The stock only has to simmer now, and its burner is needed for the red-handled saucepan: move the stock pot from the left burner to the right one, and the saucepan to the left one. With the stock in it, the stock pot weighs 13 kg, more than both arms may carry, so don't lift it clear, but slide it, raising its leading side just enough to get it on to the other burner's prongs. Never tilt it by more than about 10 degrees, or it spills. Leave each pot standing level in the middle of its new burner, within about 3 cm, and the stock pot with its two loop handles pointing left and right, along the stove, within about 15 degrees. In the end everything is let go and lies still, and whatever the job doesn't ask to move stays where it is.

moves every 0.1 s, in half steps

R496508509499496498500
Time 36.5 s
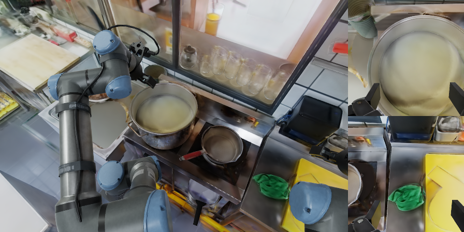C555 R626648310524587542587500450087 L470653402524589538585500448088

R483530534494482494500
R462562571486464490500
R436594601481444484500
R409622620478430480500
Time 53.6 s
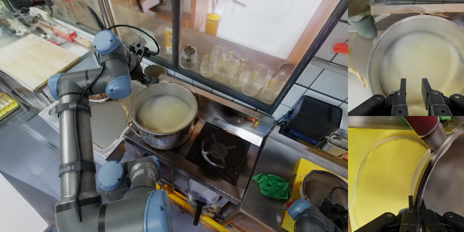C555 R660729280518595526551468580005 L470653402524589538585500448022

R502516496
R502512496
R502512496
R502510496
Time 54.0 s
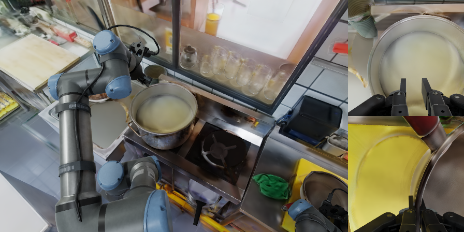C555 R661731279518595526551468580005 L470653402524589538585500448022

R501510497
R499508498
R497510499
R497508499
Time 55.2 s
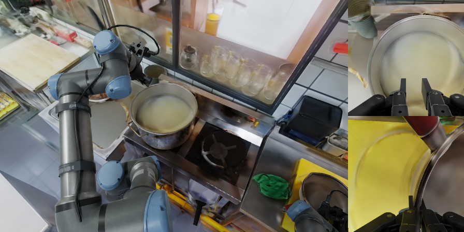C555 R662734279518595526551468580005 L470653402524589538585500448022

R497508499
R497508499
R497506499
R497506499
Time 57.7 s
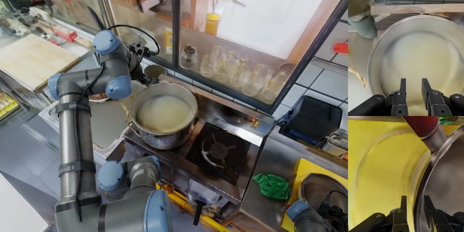C555 R661735278518595526552469580024 L470653402524589538585500448022

R495468492
R494470490
R494468490
R494470490
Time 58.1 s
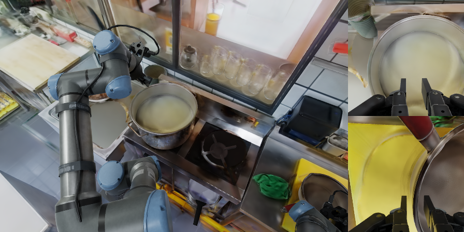C555 R660730277518595526552469580024 L470653402524589538585500448022

R495468492
R496474493
R499484494
R501496497
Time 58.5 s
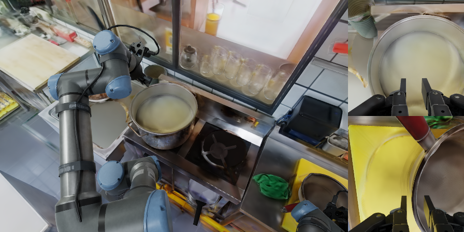C555 R660725276518595526552469580024 L470653402524589538585500448022

hold
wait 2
R498498513504500502500
R494490551509502506500
R485478606513502513500
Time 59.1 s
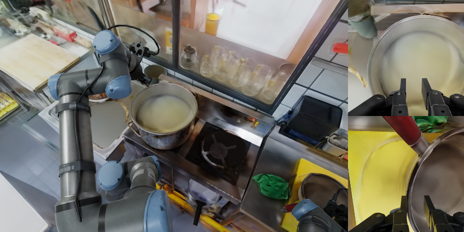C555 R659724281516594529553467578024 L470653402524589538585500448022

R471466662517500520500
R448458701520500528500
R420452731519500535500
R387446747517500543500
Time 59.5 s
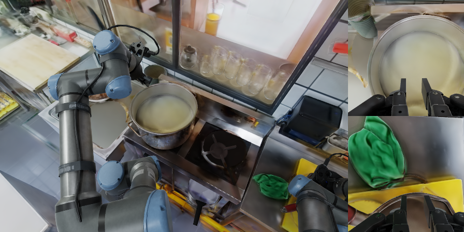C555 R649715318499592540559468574024 L470653402524589538585500448022

R357442751513498548500
R326442740507498550500
R306444719500496549500
R296446690495496548500
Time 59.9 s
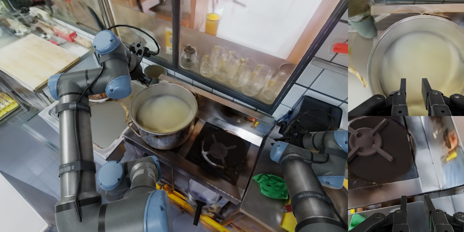C555 R617704361470585544565485574024 L470653402524589538585500448022

R302452656491494543500
R321460618489496535500
R356472582491496527500
R407484548493498516500
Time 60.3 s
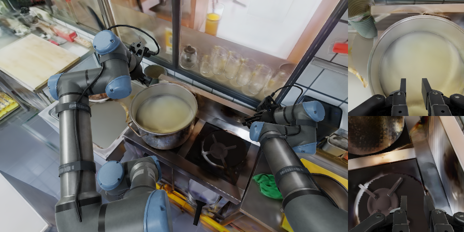C555 R587697382452579538565503576024 L470653402524589538585500448022

R460494520497498507500
R492498505
hold
hold
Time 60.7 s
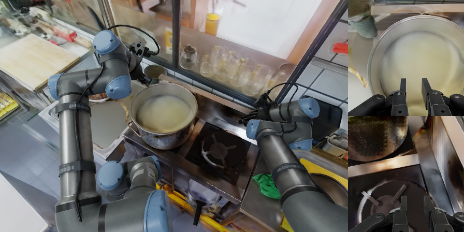C555 R584697384450578537564505576024 L470653402524589538585500448022

hold
R494500509499500503500
R478496530497504511500
R454492562492510521500
R429490591487514532500
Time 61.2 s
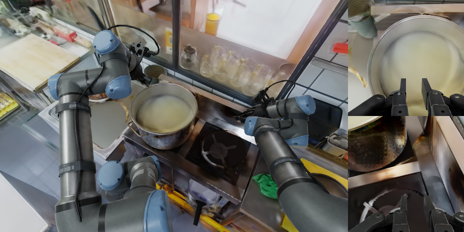C555 R579696391445575537566513574024 L470653402524589538585500448022

R410492612481514538500
R396494621477514543500
R384498621474512545500
R379504613470512547500
